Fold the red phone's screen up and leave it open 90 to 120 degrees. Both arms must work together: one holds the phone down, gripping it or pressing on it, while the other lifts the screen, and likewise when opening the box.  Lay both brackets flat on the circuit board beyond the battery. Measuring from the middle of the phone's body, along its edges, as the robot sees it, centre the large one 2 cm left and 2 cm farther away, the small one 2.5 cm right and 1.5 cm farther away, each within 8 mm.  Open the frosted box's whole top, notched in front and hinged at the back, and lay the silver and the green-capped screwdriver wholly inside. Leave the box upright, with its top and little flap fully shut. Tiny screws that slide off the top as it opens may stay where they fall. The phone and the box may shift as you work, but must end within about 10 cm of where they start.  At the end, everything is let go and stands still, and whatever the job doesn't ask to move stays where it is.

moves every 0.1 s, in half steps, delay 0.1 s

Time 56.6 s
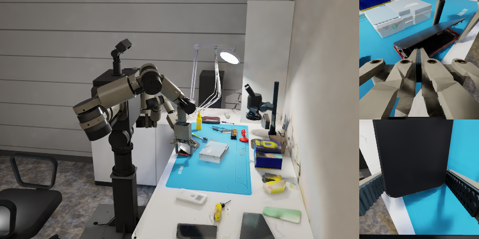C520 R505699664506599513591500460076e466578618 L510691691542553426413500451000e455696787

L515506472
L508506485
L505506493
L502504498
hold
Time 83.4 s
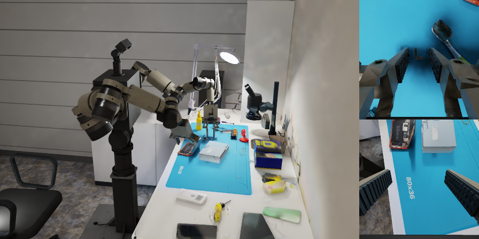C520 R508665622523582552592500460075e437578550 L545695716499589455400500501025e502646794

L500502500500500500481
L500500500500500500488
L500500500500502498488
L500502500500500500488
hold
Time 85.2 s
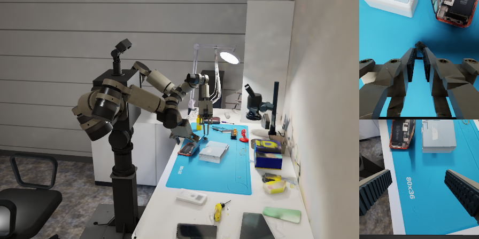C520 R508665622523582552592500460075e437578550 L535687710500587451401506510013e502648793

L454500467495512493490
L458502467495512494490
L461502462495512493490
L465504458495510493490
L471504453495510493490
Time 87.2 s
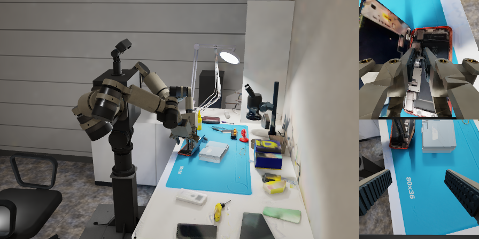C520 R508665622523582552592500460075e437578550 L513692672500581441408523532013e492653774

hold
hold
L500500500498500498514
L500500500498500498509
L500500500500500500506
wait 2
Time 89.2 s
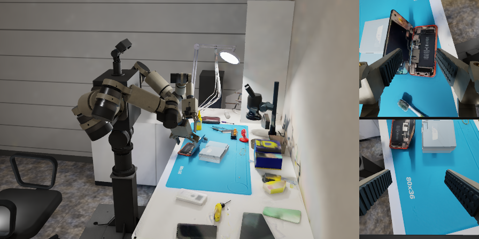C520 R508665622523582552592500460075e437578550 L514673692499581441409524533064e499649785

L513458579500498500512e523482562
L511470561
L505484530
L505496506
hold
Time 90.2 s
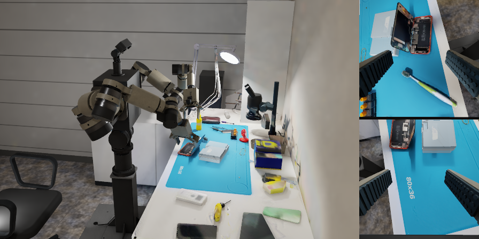C520 R508665622523582552592500460075e437578550 L516666705500581441408524533075e503646795

hold
hold
hold
hold
hold
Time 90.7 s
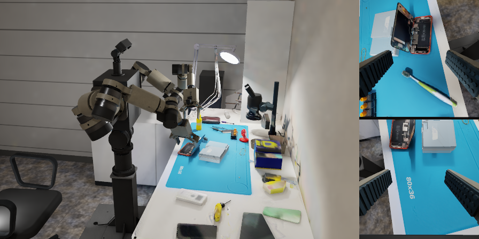C520 R508665622523582552592500460075e437578550 L516666705500581441408524533075e503646795

hold
hold
hold
hold
hold
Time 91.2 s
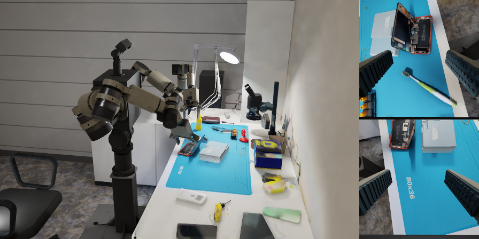C520 R508665622523582552592500460075e437578550 L516666705500581441408524533075e503646795

done
